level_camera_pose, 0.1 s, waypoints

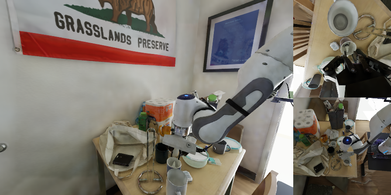R 163 424 510, -1 98 18, -91 -8 41, 34. Camera 563, 0 20 98, 100 -2 0
R541606377499598518409492541034

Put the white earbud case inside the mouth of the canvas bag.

R550604375493599514417487554047
